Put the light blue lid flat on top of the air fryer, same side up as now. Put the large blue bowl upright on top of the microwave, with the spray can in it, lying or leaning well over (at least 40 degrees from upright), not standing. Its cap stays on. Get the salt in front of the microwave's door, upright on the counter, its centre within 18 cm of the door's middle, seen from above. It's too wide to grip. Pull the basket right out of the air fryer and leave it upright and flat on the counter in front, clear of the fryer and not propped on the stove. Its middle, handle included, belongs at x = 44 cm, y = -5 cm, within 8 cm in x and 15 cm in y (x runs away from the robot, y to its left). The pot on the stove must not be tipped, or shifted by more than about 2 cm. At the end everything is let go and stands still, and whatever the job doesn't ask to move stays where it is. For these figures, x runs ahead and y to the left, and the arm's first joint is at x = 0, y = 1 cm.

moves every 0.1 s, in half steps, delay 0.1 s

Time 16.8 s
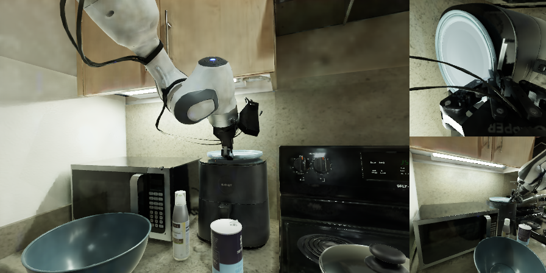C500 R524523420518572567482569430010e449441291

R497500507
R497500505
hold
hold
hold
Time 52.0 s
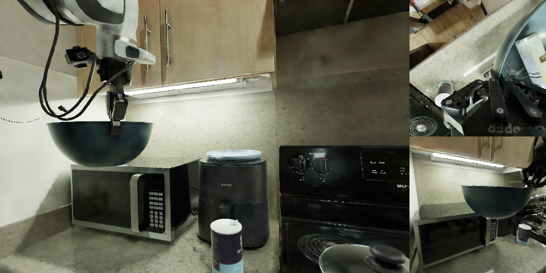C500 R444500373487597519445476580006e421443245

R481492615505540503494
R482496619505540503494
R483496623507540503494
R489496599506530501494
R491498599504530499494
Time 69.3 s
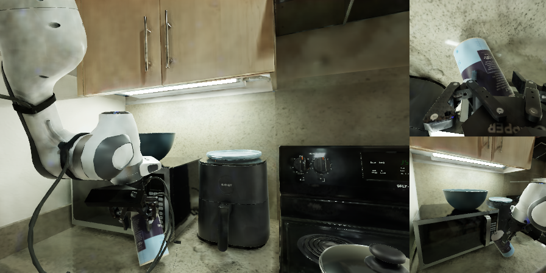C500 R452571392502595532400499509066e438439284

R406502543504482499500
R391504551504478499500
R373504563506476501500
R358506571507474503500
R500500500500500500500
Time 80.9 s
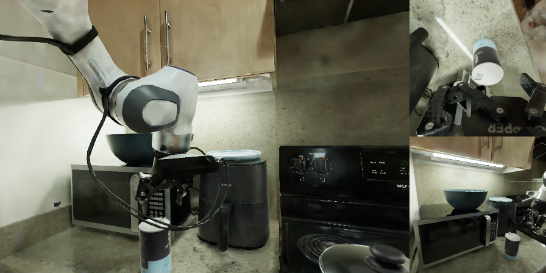C500 R473551374480594528417499444088e439437260

hold
hold
hold
hold
hold
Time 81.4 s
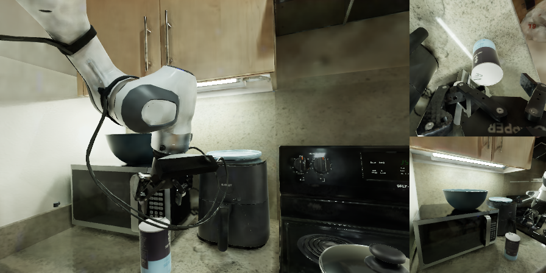C500 R473551374481594528418500443088e439437261

R511528504502494502468
R520556509505488505468
R526574512505484507471
R532592519507482507481
R531602525507480507491
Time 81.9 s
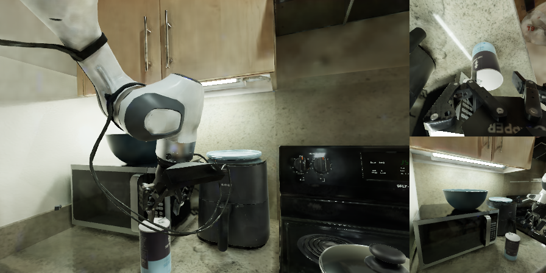C500 R475557373477593528421499438060e441437265

R527592530507482507500
R526594534507480507500
R525596536507480505500
R522586535507482503500
R518588533505482503500
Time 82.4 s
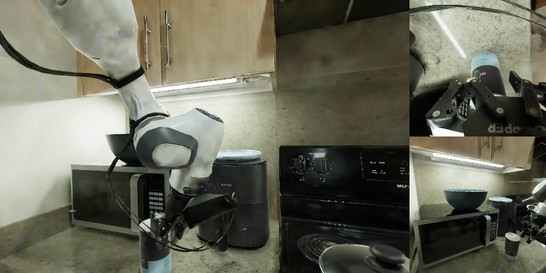C500 R477573374468590529430498428056e447439281

R514584532507482505500
R511578531507484505500
R509560527505488505500
R506550523503490506500
R502542524503492506500
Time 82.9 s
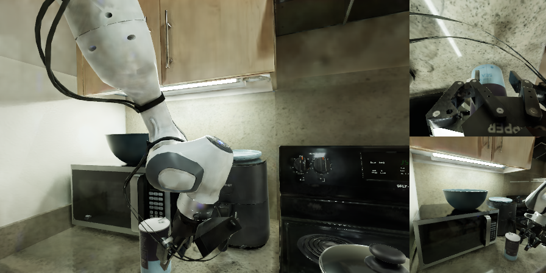C500 R479586375464589528438499421056e450443296

R502538522505492505500
R501534520505494505500
R501532520505496505500
R501528520505496505500
R501528518503496506500
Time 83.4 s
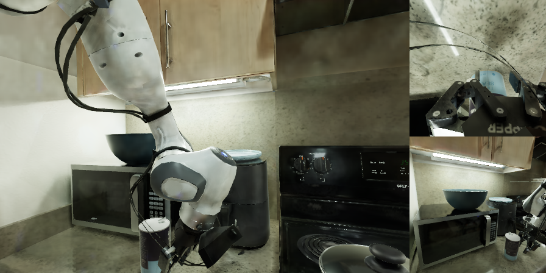C500 R478592376461588527442499419056e452445302

R501526518503496506500
R501524518503496506500
R501518518
R503514518
R503510516
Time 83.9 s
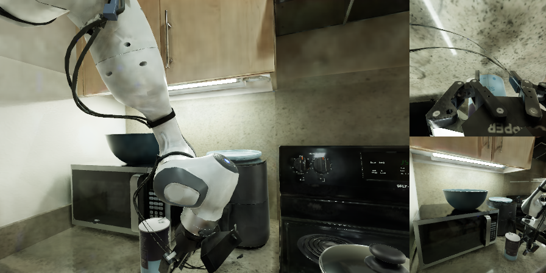C500 R478595377460588526445499417056e453447305

R503508516
R501506516
R501506516
R502508512
R503506508
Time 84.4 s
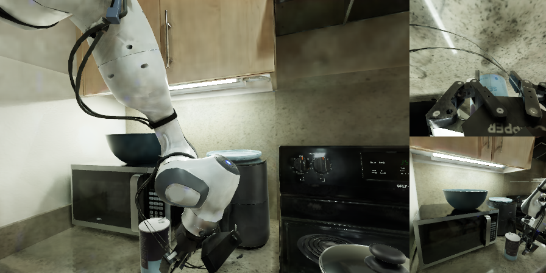C500 R478595378459587527444499417056e453448306

R503504504
hold
hold
hold
hold
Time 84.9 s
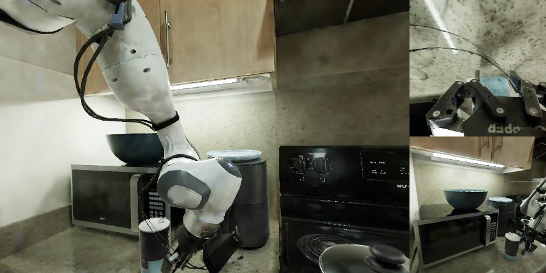C500 R478596379458587527444499417056e454449308

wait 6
R487498504
R476498512
R463498519
R457500524
R452500525
R448500525499504494500
R435500525499504494500
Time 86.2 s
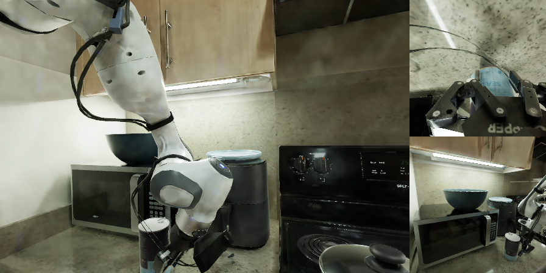C500 R472596382456586527446499416056e452449309

R421502526497504494500
R407502526495504495500
R399502526495504497500
R422502516495504497500
R423502515495502497500
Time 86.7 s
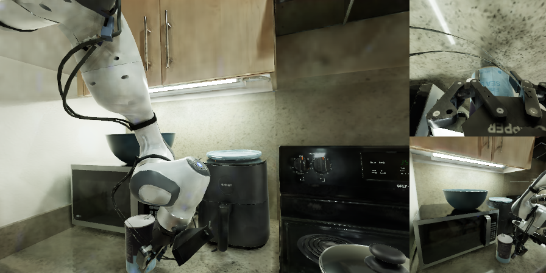C500 R458596389457586528446500416056e448449309

R422502516495502497500
R439502511495504497500
R428504517495504495500
R418504520495504495500
R434504516497504496500
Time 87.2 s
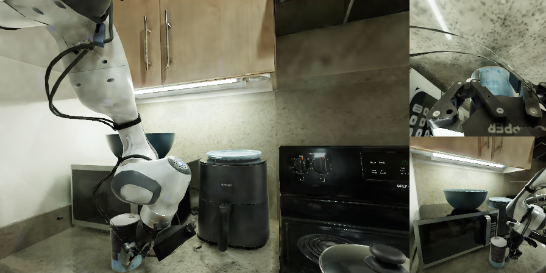C500 R446595392456586527447500415056e445449310

R425504521
R421506526497502496500
R439506523495502497500
R430508528495502495500
R426510531495504495500
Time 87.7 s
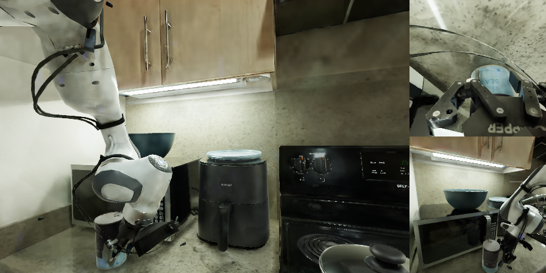C500 R435595395456585527448500415056e441449310

R438512527497504494500
R436514527497504496500
R441516524497504496500
R445518524495504497500
R453518522495504495500
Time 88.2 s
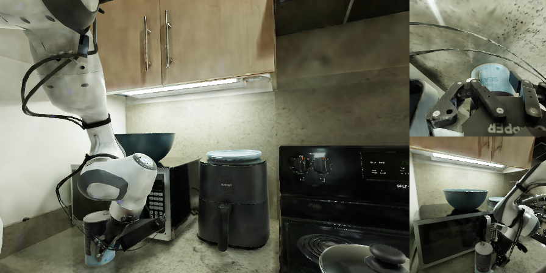C500 R424594399456586527449500414056e438449311

R459518519495504495500
R465518518497504494500
R468518516497504494500
R468518516497506496500
R468518514495506497500
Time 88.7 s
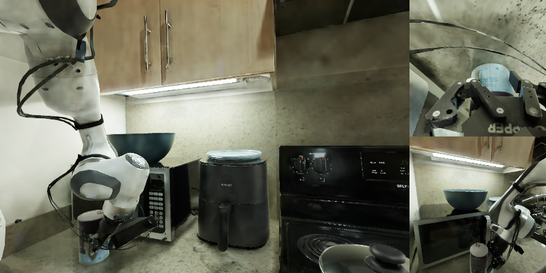C500 R418594401456586527449500414056e436450313

R468518514495506497500
R470518513495504497500
R475518510497504494500
R481518509497504494500
R485518507497504494500
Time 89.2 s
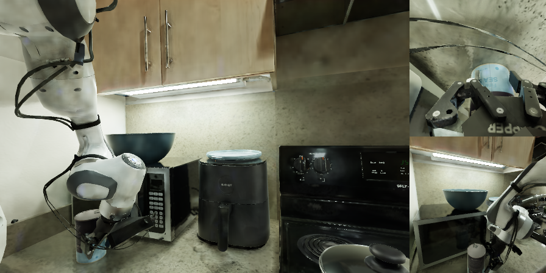C500 R415594402456586527449500414056e435451314

R487518506497504496500
R487518506497504496500
R487518506497504496500
R487516506495504497500
R490514504
R496508503
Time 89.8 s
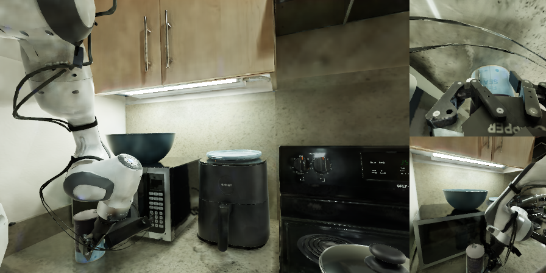C500 R413595403457586526447500415056e434451315

R502504502
R506500499
R506498499
R506496499
R506496499
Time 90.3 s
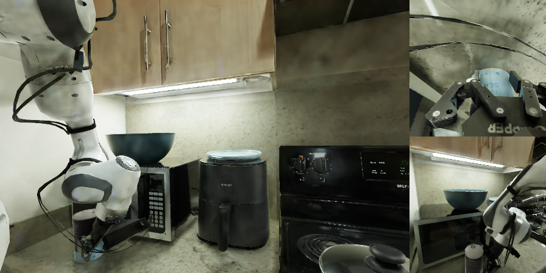C500 R412597403458587526447499415056e434452316

R506496499
R506496499
R506496499
R506496499
R506496499
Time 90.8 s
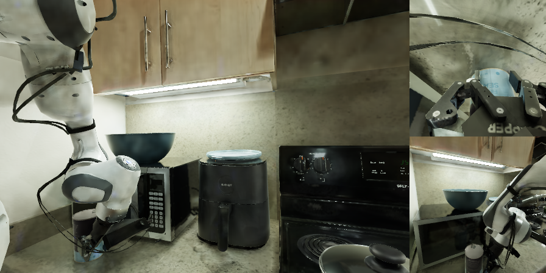C500 R412597403458587526447499415056e434452316

R506496499
R504496497
R502496498
R500496498
R497496496
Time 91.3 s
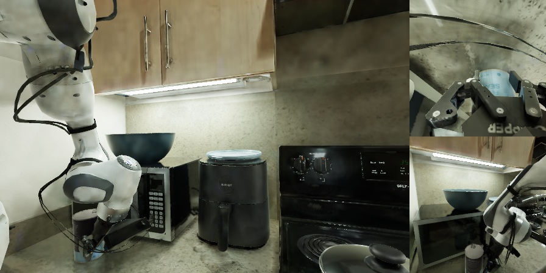C500 R413597404458587526447499415056e434452316

R497496496
R522482486
R547468476500502500500
R569456466
R555460466
R557456468496510503500
R558456470494516501500
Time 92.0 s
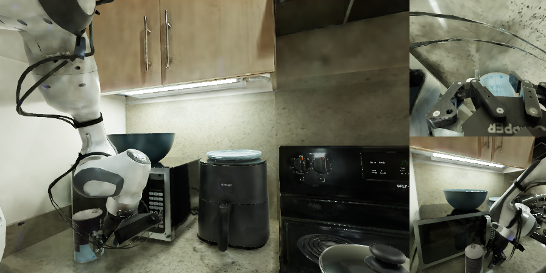C500 R423592402459587527446501416056e437449311

R566454470492522499500
R548462475492518501500
R553460477492520501500
R559460478492524501500
R569456478490528500500
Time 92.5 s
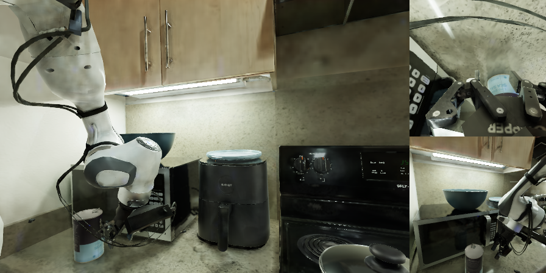C500 R435585399464589529435499424056e439445303

R551464481492522501500
R553462481492524501500
R558460482492526501500
R570456482490530500500
R552464483492522501500
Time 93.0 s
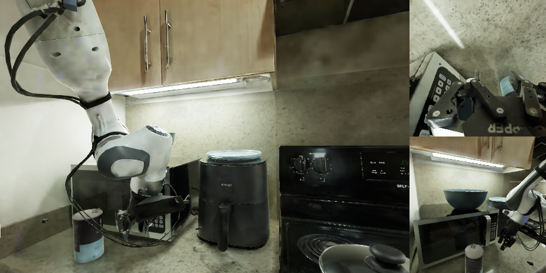C500 R448578397471591530423496436056e441442296

R554462483492524501500
R558460484492526501500
R570456484490530500500
R552464485492522501500
R554462486494524501500
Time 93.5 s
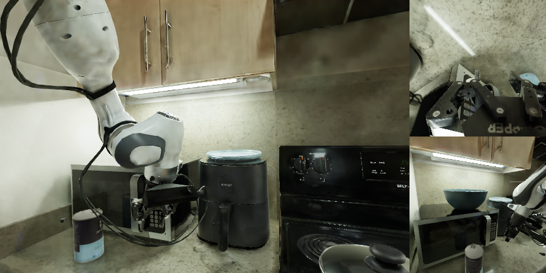C500 R462571395477593530414495450056e443440290

R559460488492526499500
R569456486490530500500
R553464491492522499500
R556460494494524501500
R562460495492526499500
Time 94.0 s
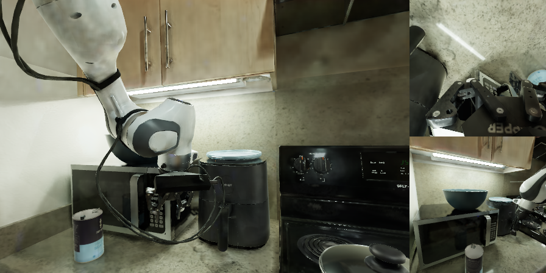C500 R474564393484594529407495465056e445439284

R572454496490530500500
R557464498492522501500
R559462500492524501500
R565462499492526499500
R575458499489530498500
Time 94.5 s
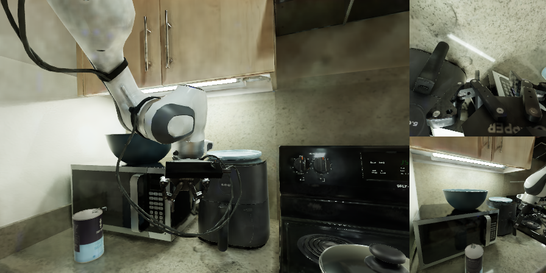C500 R485557391489596527402494479056e446438282

R582456504489534498500
R587456509487536498500
R577464513489532498500
R577476525487536498500
R575488536487536498500
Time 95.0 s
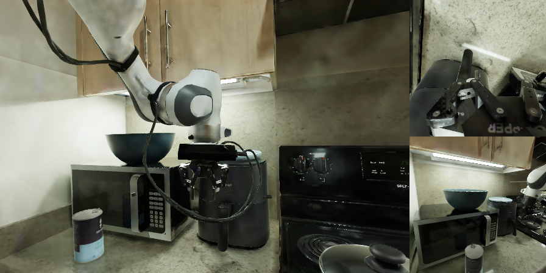C500 R501548389497597523400496503056e447439281

R566498541487532498500
R553512550487526498500
R539522552488522500500
R529524550490518500500
R522524547492514499500
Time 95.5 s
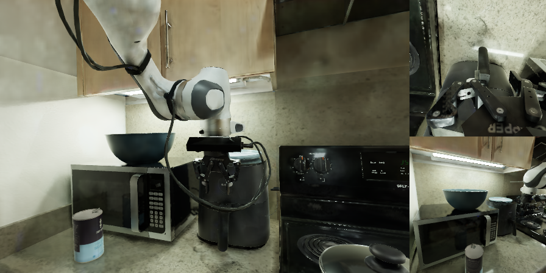C500 R511546393502598518402498521056e449440287

R517520542492512499500
R513518538494510499500
R510516537494508501500
R506516535494506501500
R506516533494506501500
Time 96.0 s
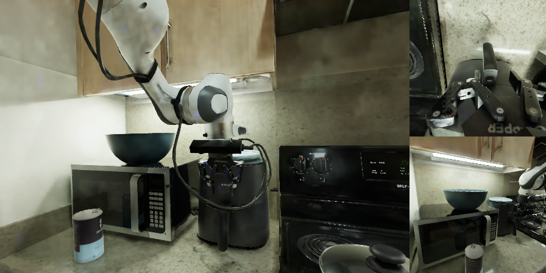C500 R515549398504599515405500530056e452442294

R504514532494504501500
R501512526
R498512523
R495510519
R495510517
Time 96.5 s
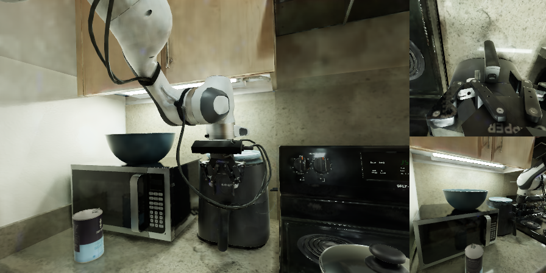C500 R516549400505599514405500532056e452443297

R495510517
R495508515
R496508511
R499504506
hold
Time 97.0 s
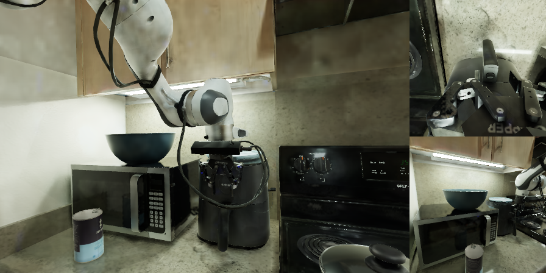C500 R516550402504599513405500532056e453444299

hold
R500498498
R499498496
R499498496
R499498496
R499498496
R499498496
R499498496
R499498496
R502528502
R503552508
R504560510
R507568517
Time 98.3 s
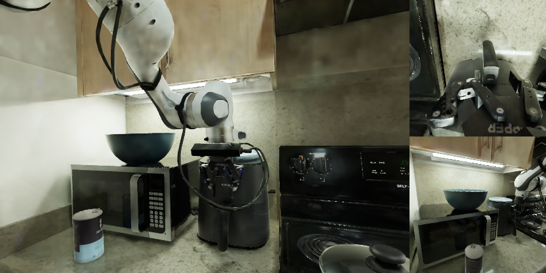C500 R516553402504599511405500532056e453445301

R508566523
R506560523506500499500
R504550524508500499500
R504542522508500501500
R501536520508500501500
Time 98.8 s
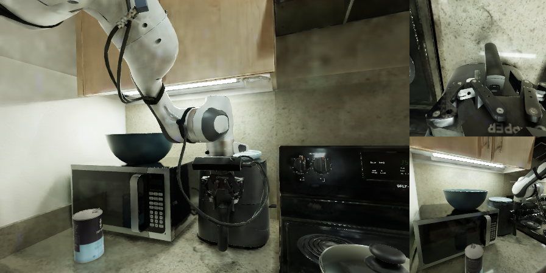C500 R516563403505599509405502532056e455448306

R503532518508500501500
R503530516508500501500
R503530516508500501500
R503530516506498501500
R501528516506498501500
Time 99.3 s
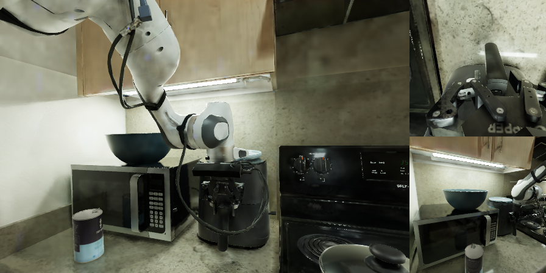C500 R517567404505599510406501533056e455449308

R501522516508498501500
R503516516508498501500
R502512514508498501460
R502510514508498501460
R502510514508498501460
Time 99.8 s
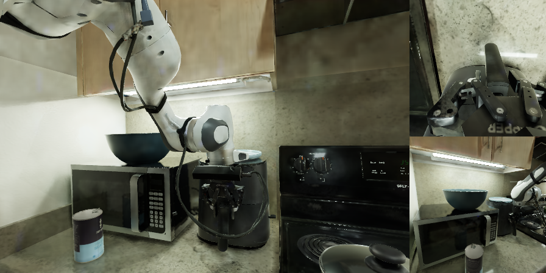C500 R517569404505599510406501533053e456450309

R502510510506498501470
R501508504502498500480
R501508504502498500480
R501508504502498500480
R501508504
R501508504
R501508504
R501508504
R501508504
R501508504
R501508504
R501508504
R501508504
R501508504
R501508504
R501508504
R501508504
R501508504
R501508504
R501508504
R501508504
R496504490
R492498477
R483496450
